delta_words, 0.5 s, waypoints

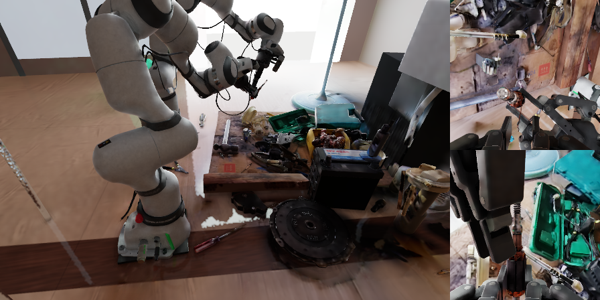R 141 411 1091, 55 70 45, 63 0 -78, 23. L 143 371 1118, -35 71 -61, 4 -64 -77, 26. Camera 642, 0 56 83, 100 0 0

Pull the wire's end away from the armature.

R right 0 tipaway 0 close 22 L left 2 down 1 away 1 tipaway 0 open 1
